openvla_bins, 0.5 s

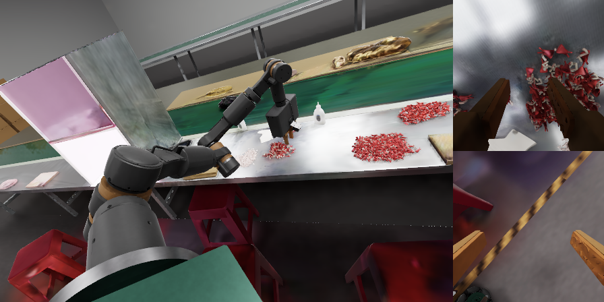R 742 682 183, 69 41 60, 44 42 -80, 72. L 236 -48 815, 35 75 56, -59 64 -49, 29. Base. Head 63 49. Camera 545, -34 -75 -57

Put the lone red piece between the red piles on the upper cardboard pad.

128 128 128 128 128 128 255 90 131 134 134 143 139 61 128 128 128 128 128
